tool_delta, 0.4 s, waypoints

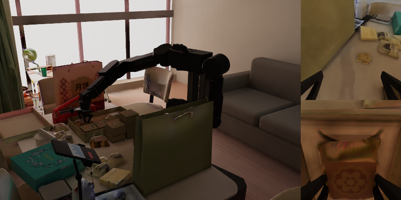R -429 805 1795, -8 100 -5, -57 0 82, 63. L 89 680 1468, -40 42 -81, -90 0 44, 99. Base. Camera 848, 0 34 94, 100 0 0

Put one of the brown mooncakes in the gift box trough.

R500498500501500500517 L500500500500500500499 B500500500
